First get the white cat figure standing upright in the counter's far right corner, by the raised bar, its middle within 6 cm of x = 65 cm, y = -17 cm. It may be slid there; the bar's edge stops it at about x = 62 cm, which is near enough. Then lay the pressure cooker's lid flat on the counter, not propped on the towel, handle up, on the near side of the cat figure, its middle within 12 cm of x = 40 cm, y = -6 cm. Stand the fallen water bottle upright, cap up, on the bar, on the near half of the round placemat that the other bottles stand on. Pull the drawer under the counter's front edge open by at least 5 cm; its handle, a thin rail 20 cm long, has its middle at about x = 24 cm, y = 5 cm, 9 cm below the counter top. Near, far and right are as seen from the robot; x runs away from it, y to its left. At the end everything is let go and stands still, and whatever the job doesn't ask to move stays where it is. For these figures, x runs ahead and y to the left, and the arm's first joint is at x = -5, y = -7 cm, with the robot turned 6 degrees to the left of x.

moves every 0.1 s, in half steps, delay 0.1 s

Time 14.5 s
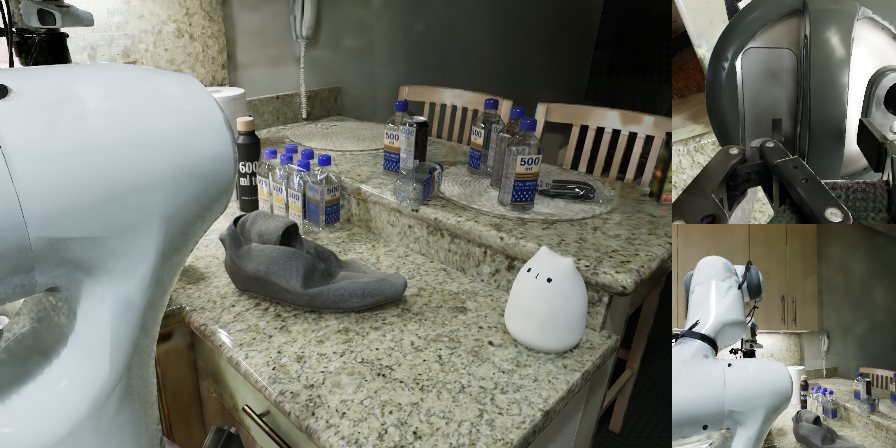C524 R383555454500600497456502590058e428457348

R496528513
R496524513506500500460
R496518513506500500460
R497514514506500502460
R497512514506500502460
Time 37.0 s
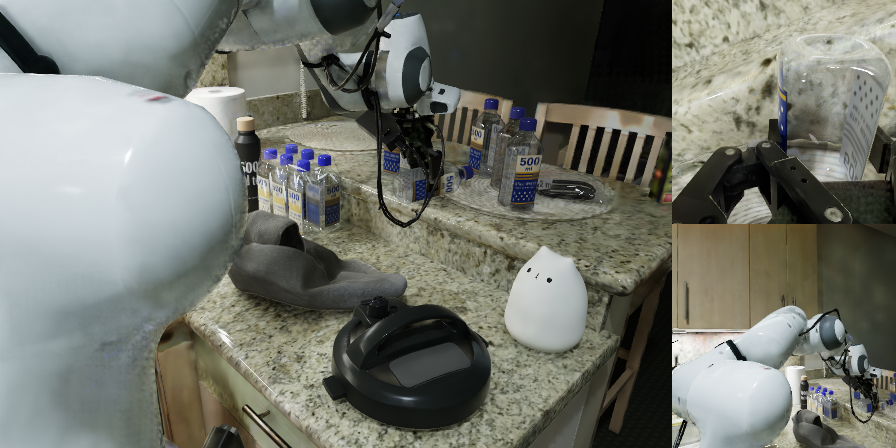C524 R546589498524595522464488593062e483496379

R497472472511560506490
R498474474510560508490
R497476476510560508490
R501478477511560506490
R503480478511562506490
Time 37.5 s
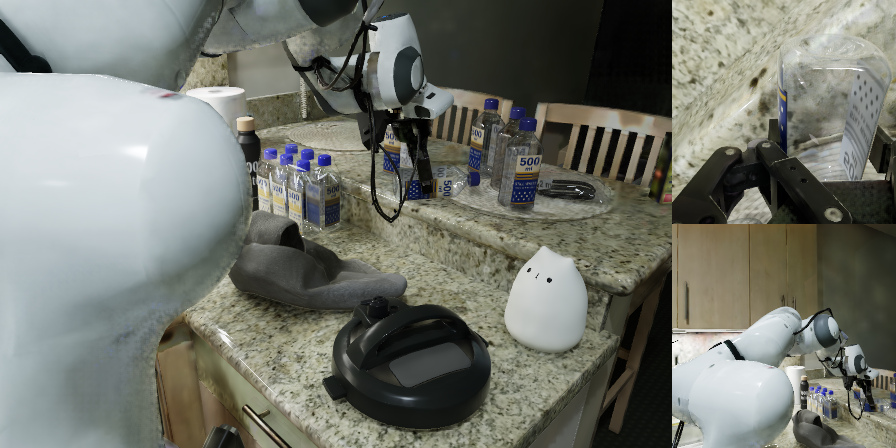C524 R546589498528594520498480598062e479496380

R503484478508562507490
R503486478508562507490
R503488478508562509490
R503492480508562509490
R503500480504548508490
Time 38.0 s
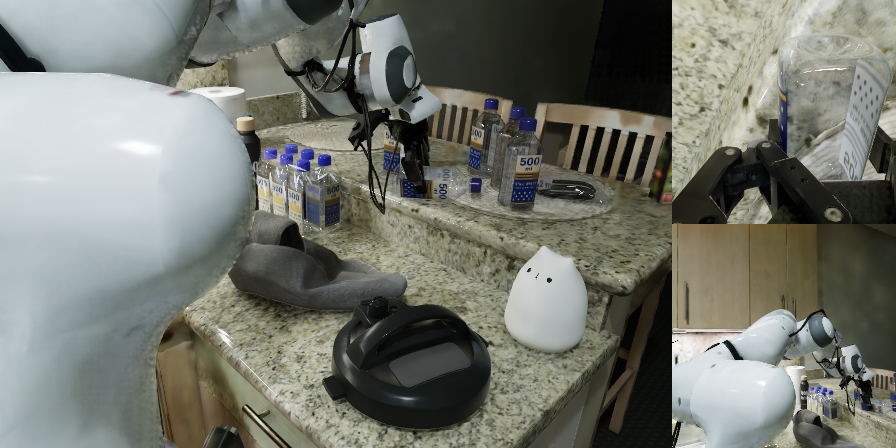C524 R547588498533593518530472591062e476497382

R503508480500532506490
R501512477498520506490
R502514475496516507490
R503512473496512507527
R503512473494512506527
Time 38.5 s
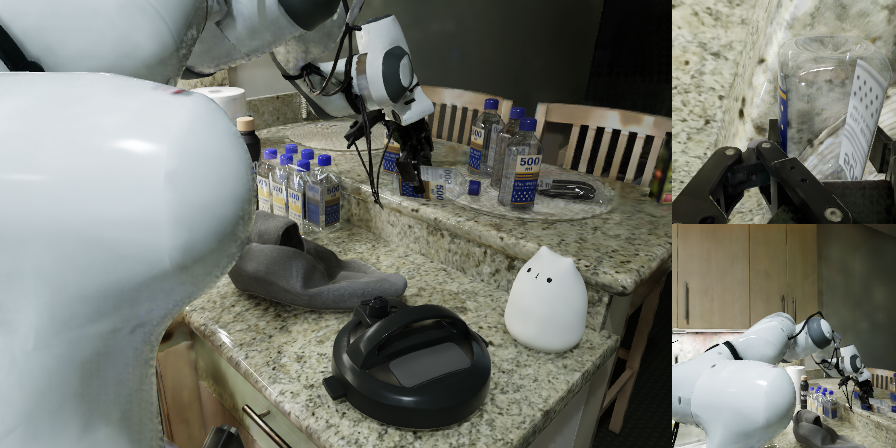C524 R547589498535592516541469586062e475499383

R501512473494512506527
R502508475494510506521
R504498476496510507512
R503492478496510505500
R504490480496508505500
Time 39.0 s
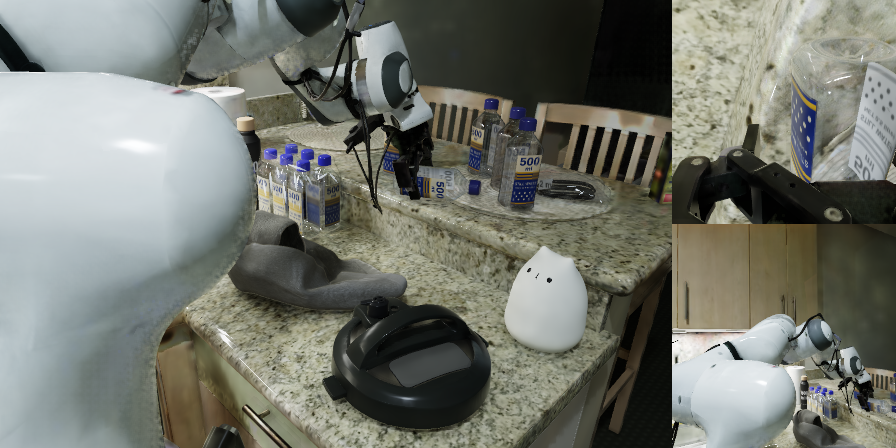C524 R547591497534593515543471585089e475500383

R503490484499506504500
R500492487
R499494489
R494498492
R492502493
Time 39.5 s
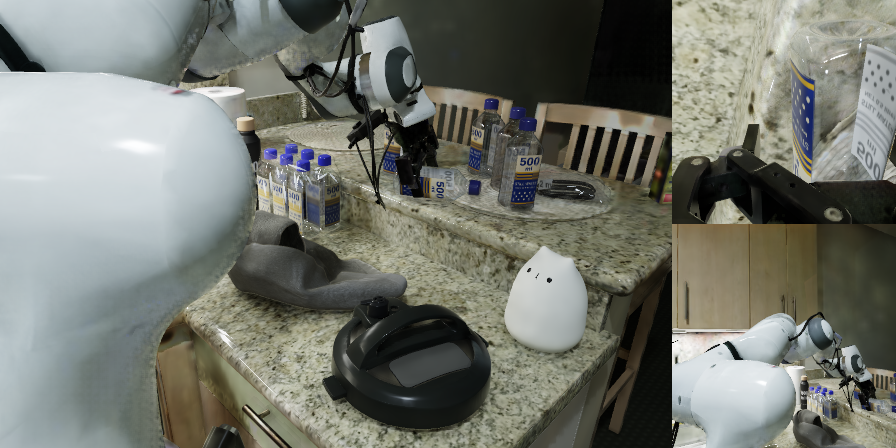C524 R548590496534593513547472584089e476500382

R491504495
R493504496506494515500
R497506497513490525500
R503504497518486535500
R515500499523484537500
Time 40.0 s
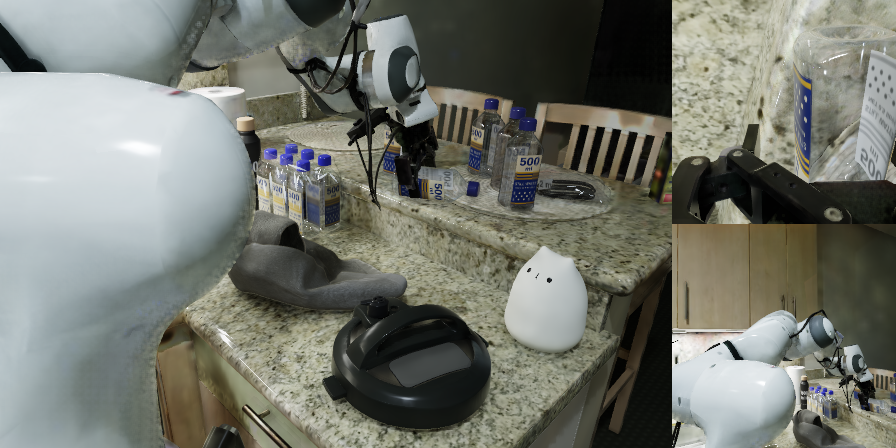C524 R546590495526595515548474584089e478497381

R522496499525482538500
R521494501528482537500
R518494502528482537500
R518494504528484537500
R518496502528484537500
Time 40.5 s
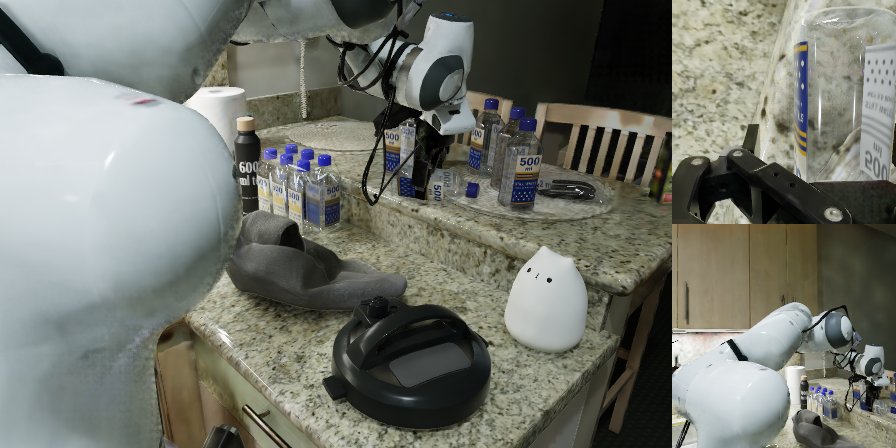C524 R547590494498596529548475584089e490494376

R519498500526484536500
R523498499525486538500
R529500501525486538500
R532504506521490526500
R535512509515494513500
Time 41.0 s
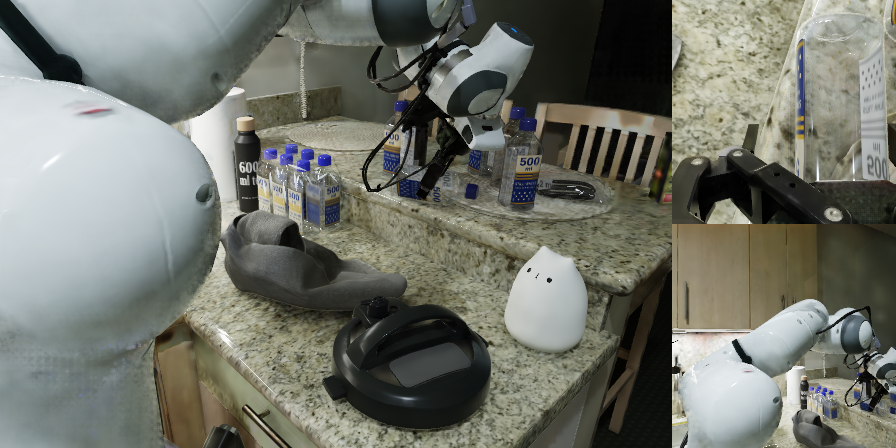C524 R546588492472587541547475585089e500495371

R530516512509498503500
R523516514
R523514514
R528514511
R529512508
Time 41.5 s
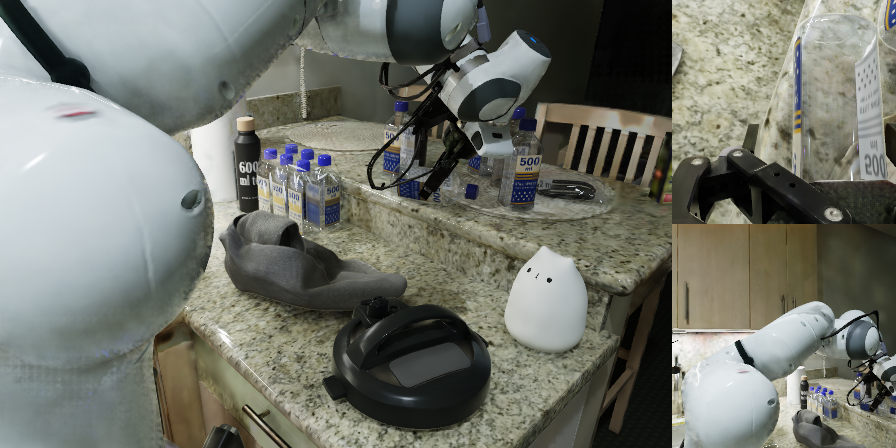C524 R547588493467583544547474585089e503498370

R527506507
R523496506
R515488505
R506488502
R498492499
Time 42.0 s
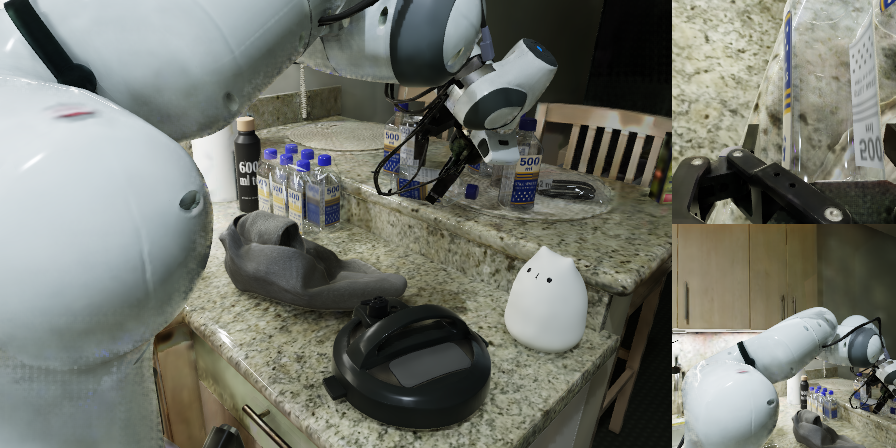C524 R551590494468583546547472584089e505502370

R495498496
R495500496
R495500496
R497500497
R497500497
R497500497
hold
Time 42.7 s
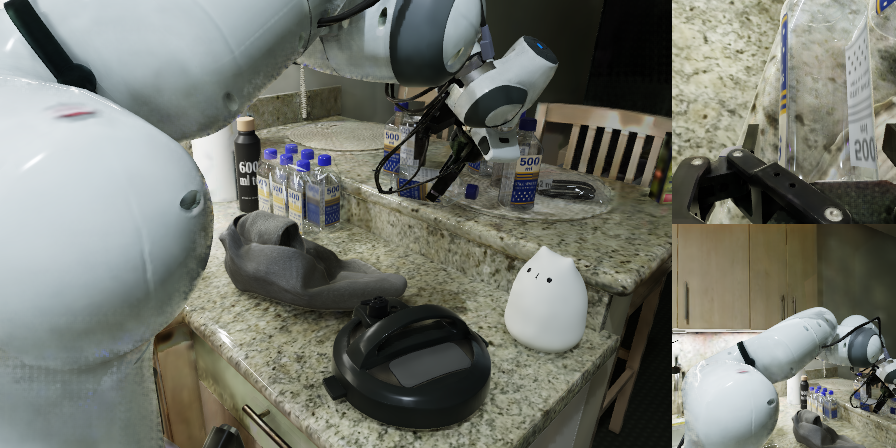C524 R551590494468583546546472584089e504502370

hold
hold
hold
hold
hold
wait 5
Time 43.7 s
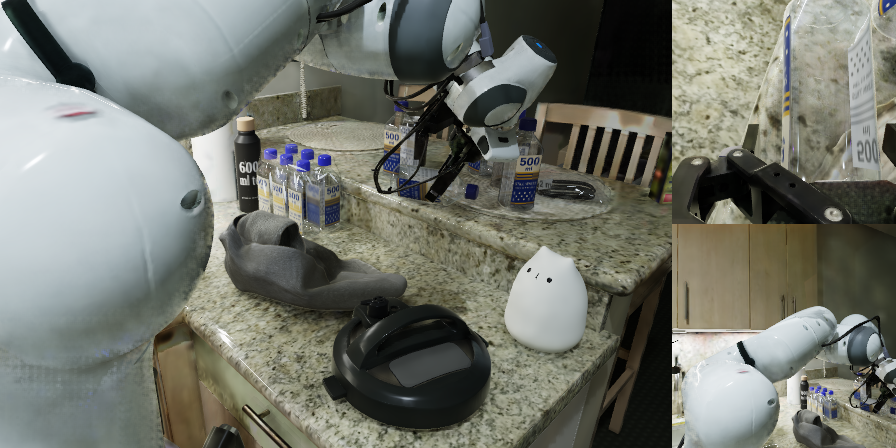C524 R550590493468583545546472584089e504501370

hold
hold
hold
R502500501500500500460
R502500501500500500460
R501500503500500500460
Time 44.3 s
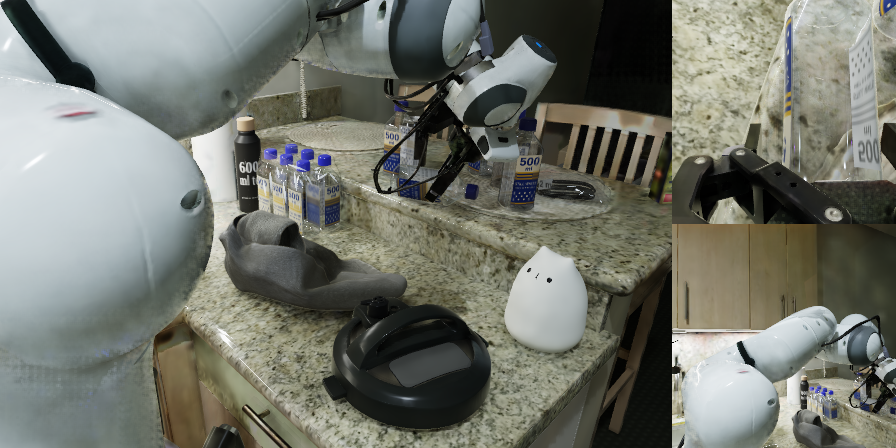C524 R550590493468583545546472584082e504501370

R501500503500500500460
R501500503500500500460
R501500503500500500460
R501500503500500500460
R501500503500500500460
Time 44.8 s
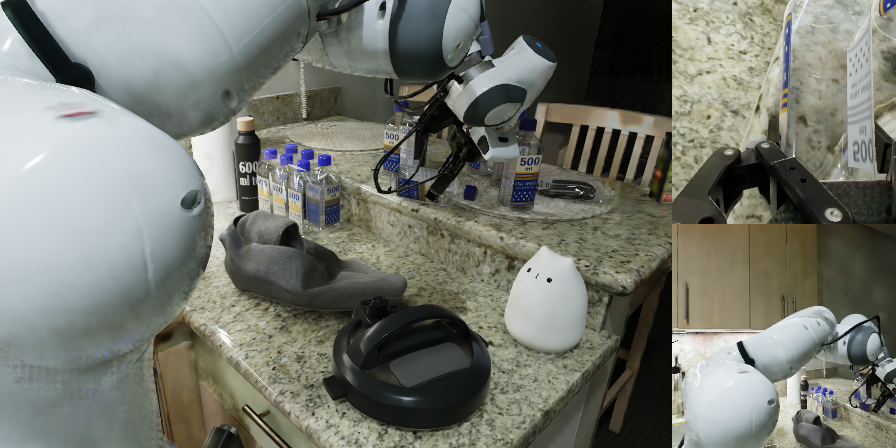C524 R550590493468583545546472584063e504501370

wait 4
R501484503
R501466503
R501450503501498498490
R503436503500496494490
R502428501501490479490
R503428499499484466490
R499432497497478457490
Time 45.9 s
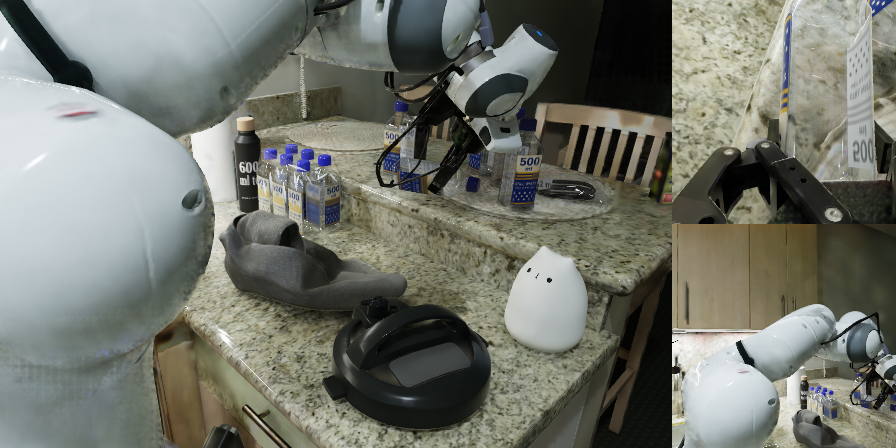C524 R551585494470584545544470585063e503498370

R497436497499476451490
R497442495501474448490
R501444490501472446490
R504446487501472446490
R508446488501472446490
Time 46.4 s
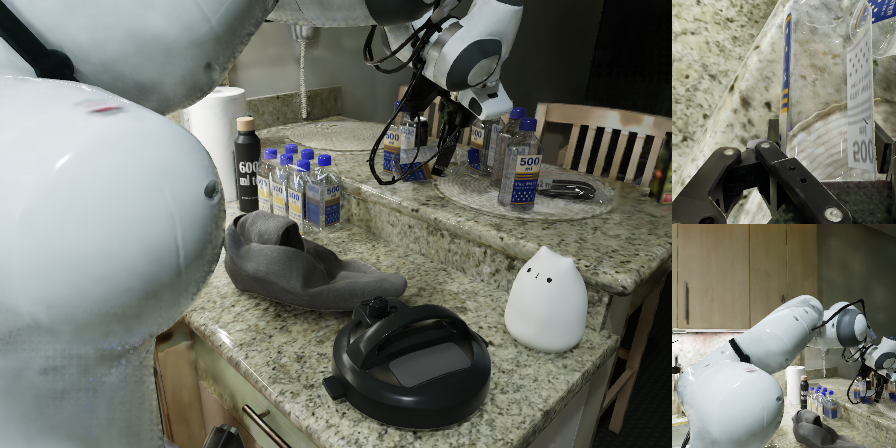C524 R552576496489590542523462589063e496490371

R511450491501472448490
R515452494499472447490
R518458497499472445490
R518460502501470446490
R518464504501470446490
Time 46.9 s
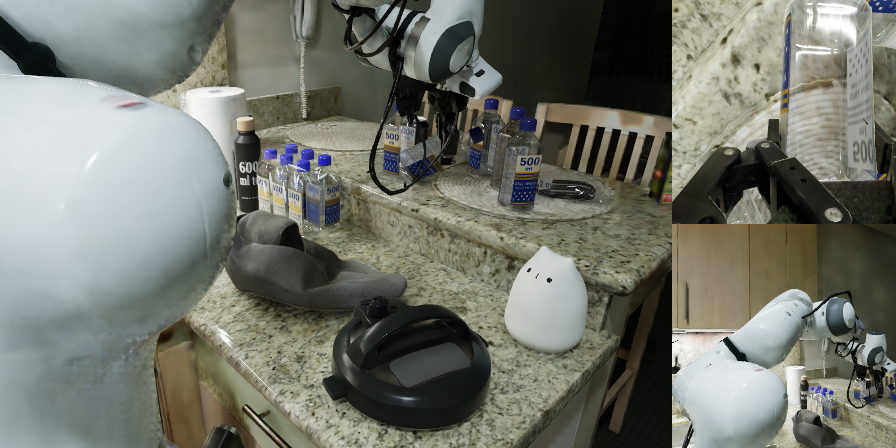C524 R555571497511591541498459591063e490484372

R519468506501470446490
R521468507501470446490
R520470511501470446490
R523472514501468446490
R523474518499468445490
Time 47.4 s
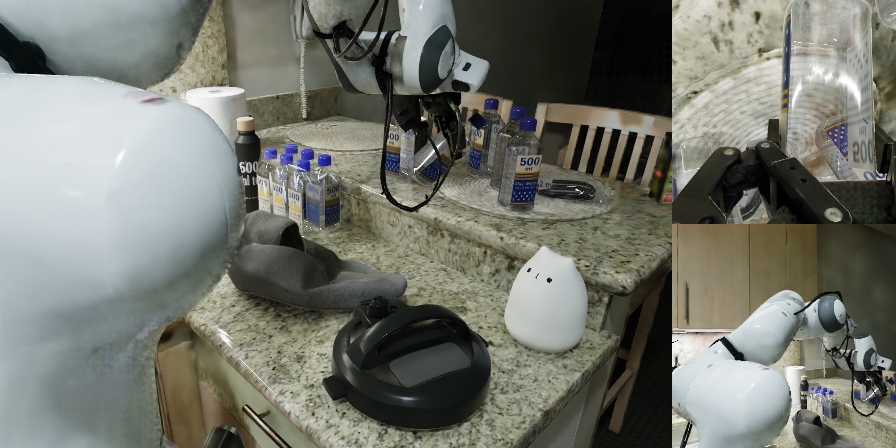C524 R559569500532584544473464589063e484483374

R528478524499468445490
R528482528500468443490
R529486533502468444490
R528488535502466444490
R528488537502466444490
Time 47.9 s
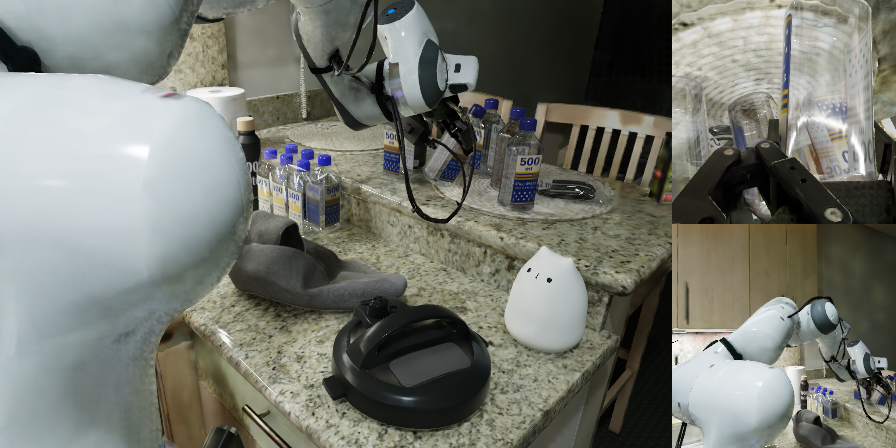C524 R564568503549573548452476584063e479487377

R529484539500466443490
R530482542500466443490
R527480547502468444490
R517480544502472456490
R506490538502478469490
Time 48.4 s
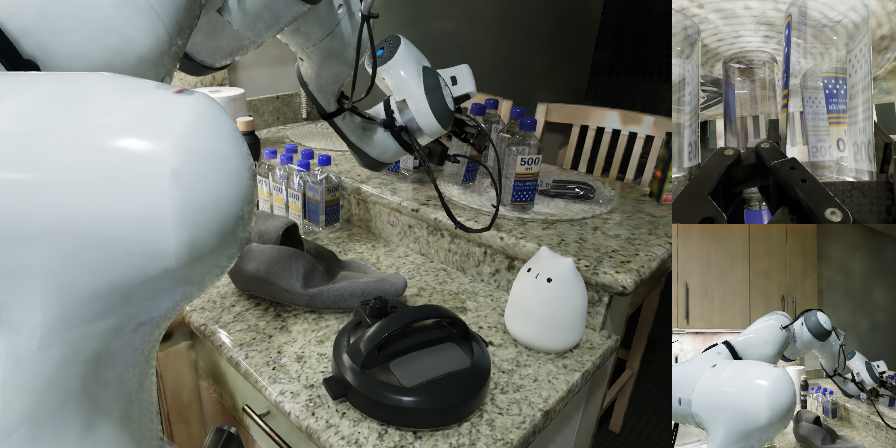C524 R571569505560557556436494576063e476497382

R498496533502484482490
R496496526503488486490
R497490522504490489490
R496492520505490491490
R496498518504490493490
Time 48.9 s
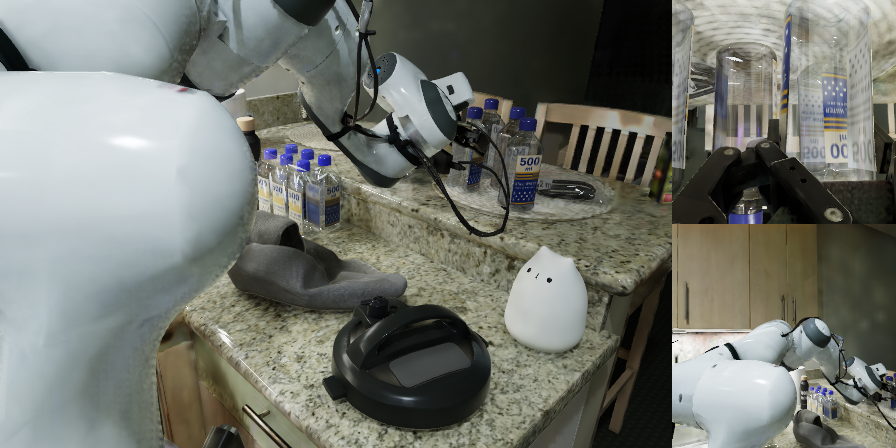C524 R571571508562553558432499573063e475503383

R497500516504492493490
R495502515504492495490
R496502513504492495490
R496502513502492494490
R496502513502492494490
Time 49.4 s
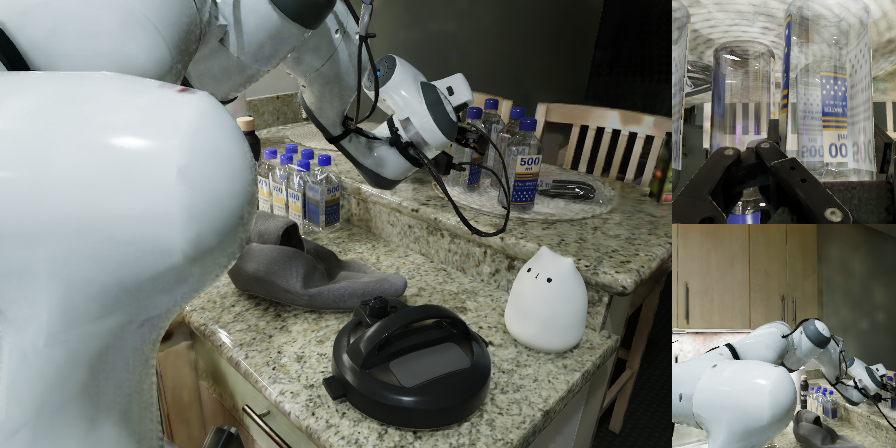C524 R571571508562552559432500573063e475504384

R496502513502492494490
R494502511502492494490
R494502511501494496490
R497504508
R499504504
hold
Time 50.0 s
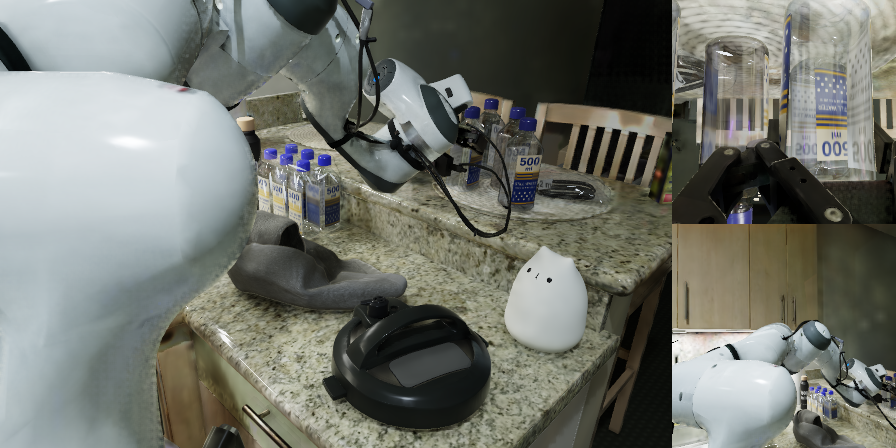C524 R571571510562550561430500571063e475506384

hold
hold
hold
hold
hold
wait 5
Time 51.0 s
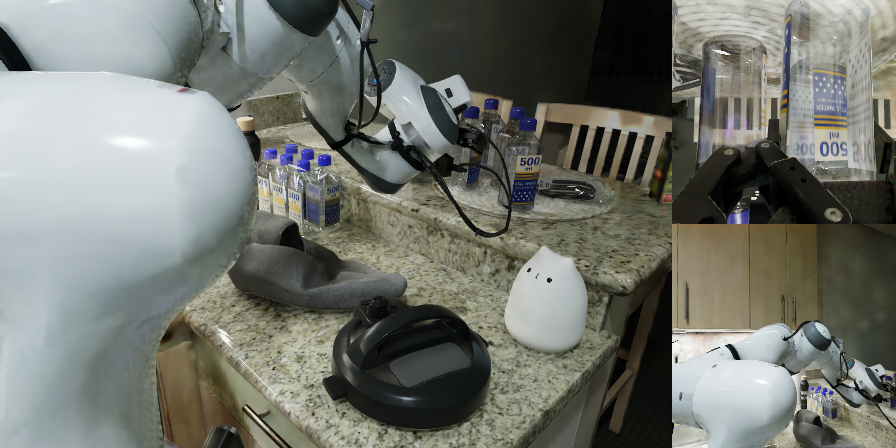C524 R571571510561550561429500571063e476506384

hold
hold
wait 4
R499502497500500500516
R499502497500500500516
R499502497500500500516
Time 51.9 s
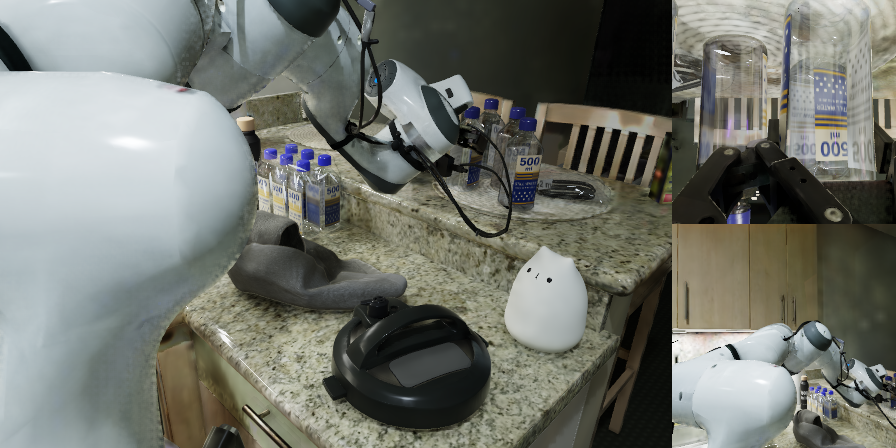C524 R571572510561550561429500571066e476506384

R498500499500500500510
R497496501
R497492501
R497492501
R497492501
R497492501
R497492501
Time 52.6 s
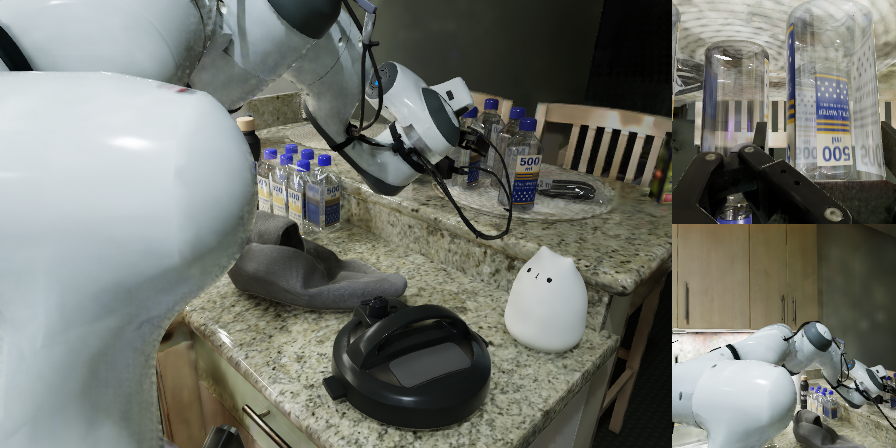C524 R571573510561550561429500571079e476506384

R497494501
R498494499
R489488490
R481484481
R465472461
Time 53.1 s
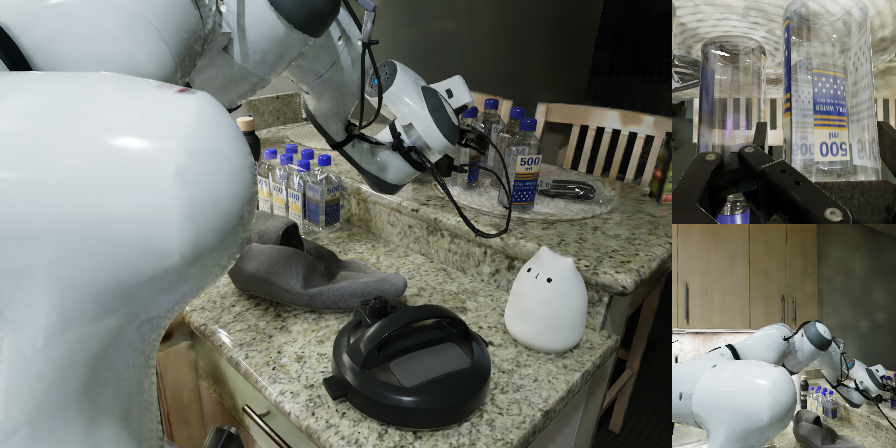C524 R570571510561550562429500570079e475505384

R453464444
R443456430
R438452420
R452464429499506504500
R466452438492506510474
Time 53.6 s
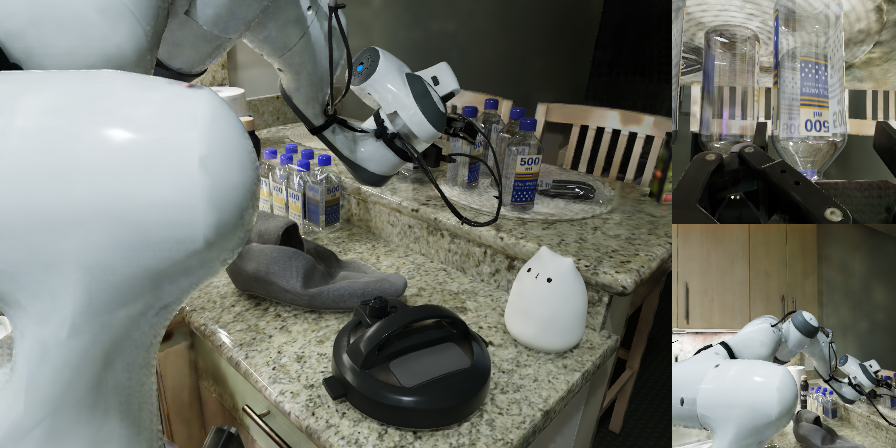C524 R562564504561549563428501569079e466495383

R477438448489506515474
R485418455483504520460
R484406459478502522460
R480400464475500523460
R477398463475498523460
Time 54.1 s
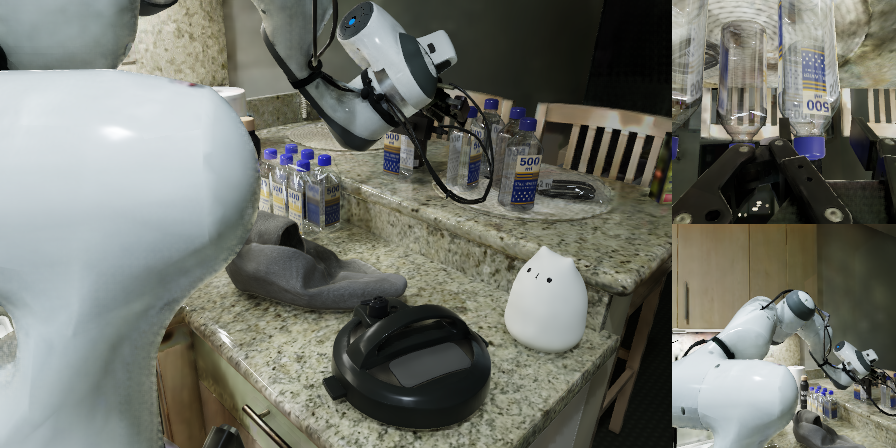C524 R558552498558557558430499571044e464479376

R481430468480498516461
R485464474486498510470
R494498479490500505479
R499520483491500503489
R504524487491500503500
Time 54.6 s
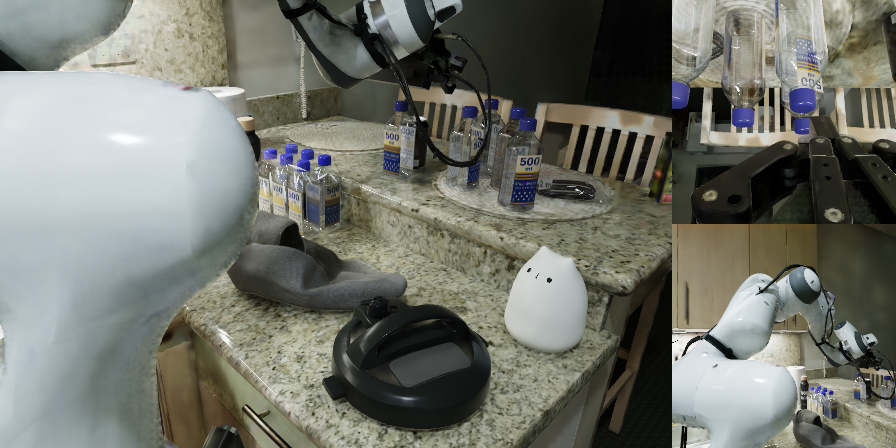C524 R554539496553565555429498570002e469466366

R508518488493500502500
R509508491
R508500494
R503498497
hold
